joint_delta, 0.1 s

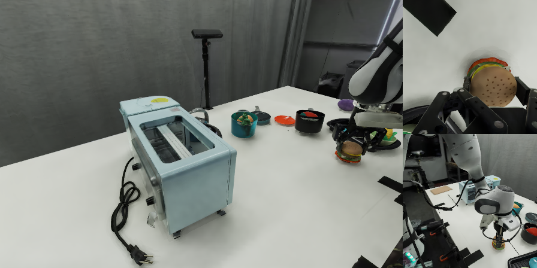R joints -6 25 -16 -137 20 162 12, 447 -211 40, 1 -2 -100, 77 64 -1, 67. Camera 272 546 458, 71 -49 -50, -57 -82 -2

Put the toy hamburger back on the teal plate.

R494501505508506485483460
